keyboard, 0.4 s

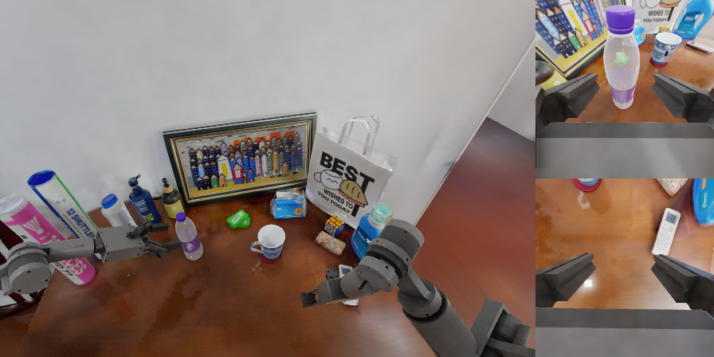R 152 708 279, -4 96 27, 99 0 15, 74. L -307 690 468, 64 56 53, 64 0 -77, 72. Base. Camera 860, 0 69 73, 100 1 0

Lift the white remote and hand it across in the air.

R> d85 f39 w46 k5 e11 L> d34 r38 s65 k5 e18 j8 z2 B 0 0 0.3
